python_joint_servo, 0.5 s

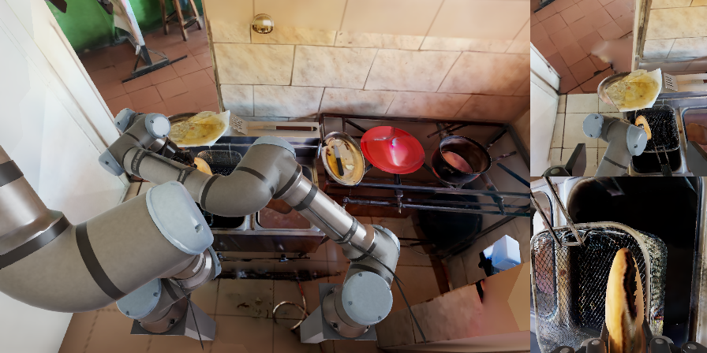R joints -26 -149 -37 -111 76 -115, 497 271 938, 2 -51 -86, -3 86 -51, 28. L joints -56 -79 -49 -117 74 33, 413 324 1571, 48 -1 -88, -3 -100 -1, 87. Camera -145 -25 1835, 56 0 -83, 2 -100 1
right.servo_j([-0.454, -2.609, -0.641, -1.945, 1.323, -2.006])
right.gripper.move(0.028)
left.servo_j([-0.971, -1.380, -0.863, -2.050, 1.294, 0.570])
left.gripper.move(0.087)

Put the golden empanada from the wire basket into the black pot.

right.servo_j([-0.450, -2.500, -0.534, -2.093, 1.365, -2.013])
